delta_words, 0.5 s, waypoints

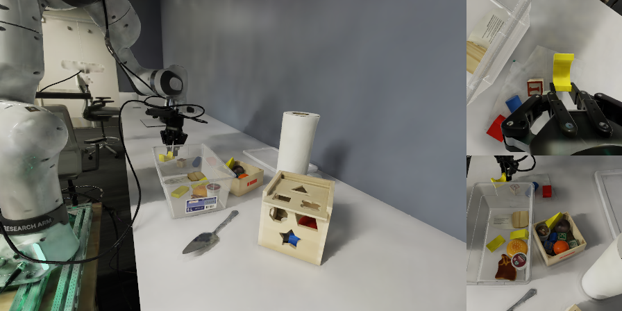R -242 320 914, -6 98 -18, -86 5 51, 30. Camera 374, 2 33 94, 100 -5 0

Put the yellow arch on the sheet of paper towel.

R left 4 down 23 away 14 tipaway 1 close 30
